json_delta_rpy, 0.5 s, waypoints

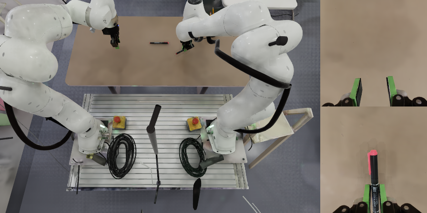R 514 -184 46, 0 1 -100, -85 -53 0, 10. L 478 244 126, 1 0 -100, 100 -1 1, 36. Camera -254 -18 960, 36 0 -93, 0 -100 0

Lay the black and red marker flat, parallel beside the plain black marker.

{"right": {"position": {"x": 2.5, "y": 122.4, "z": 0.2}, "rotation": {"roll": -0.5, "pitch": 0.4, "yaw": -23.3}, "grip": 0.00}, "left": {"position": {"x": 0.2, "y": -0.2, "z": 0.0}, "rotation": {"roll": 0.0, "pitch": 0.1, "yaw": 0.0}, "grip": 0.44}}
